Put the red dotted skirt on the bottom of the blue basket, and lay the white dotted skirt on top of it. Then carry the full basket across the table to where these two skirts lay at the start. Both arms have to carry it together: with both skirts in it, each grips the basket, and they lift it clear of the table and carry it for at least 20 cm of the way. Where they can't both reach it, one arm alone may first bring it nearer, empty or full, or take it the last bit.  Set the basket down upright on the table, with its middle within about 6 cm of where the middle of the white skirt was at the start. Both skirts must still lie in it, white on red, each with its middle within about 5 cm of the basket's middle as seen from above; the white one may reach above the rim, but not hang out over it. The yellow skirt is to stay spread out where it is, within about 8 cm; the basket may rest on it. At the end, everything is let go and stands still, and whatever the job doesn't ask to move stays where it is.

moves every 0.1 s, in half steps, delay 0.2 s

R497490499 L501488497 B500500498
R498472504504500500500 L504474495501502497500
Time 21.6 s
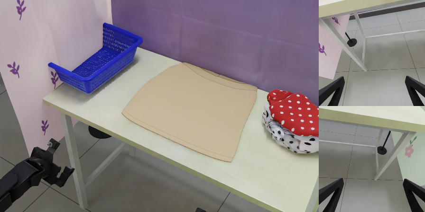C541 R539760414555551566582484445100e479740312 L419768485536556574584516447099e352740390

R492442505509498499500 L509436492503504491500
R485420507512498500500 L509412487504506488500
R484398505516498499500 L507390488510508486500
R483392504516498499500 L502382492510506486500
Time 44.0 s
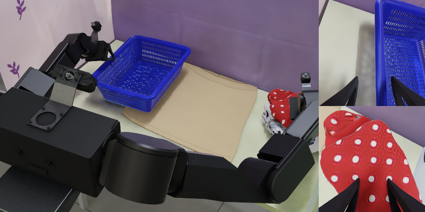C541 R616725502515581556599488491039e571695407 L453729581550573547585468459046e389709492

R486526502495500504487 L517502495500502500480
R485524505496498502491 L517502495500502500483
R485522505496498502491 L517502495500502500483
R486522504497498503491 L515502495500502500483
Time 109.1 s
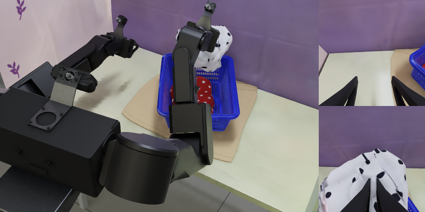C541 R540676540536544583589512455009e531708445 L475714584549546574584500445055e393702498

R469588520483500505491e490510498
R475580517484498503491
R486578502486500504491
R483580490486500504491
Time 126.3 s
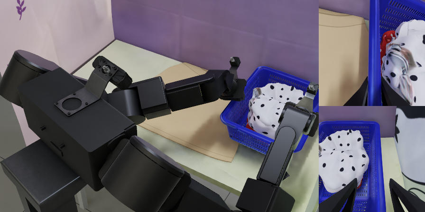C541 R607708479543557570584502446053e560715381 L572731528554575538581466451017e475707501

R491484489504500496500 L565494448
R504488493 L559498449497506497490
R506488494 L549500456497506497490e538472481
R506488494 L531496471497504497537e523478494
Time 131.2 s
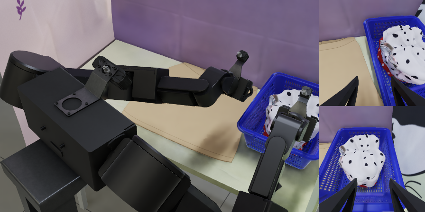C541 R603705474547551573584500446053e557719375 L569709512560562550570489429052e476693512

done
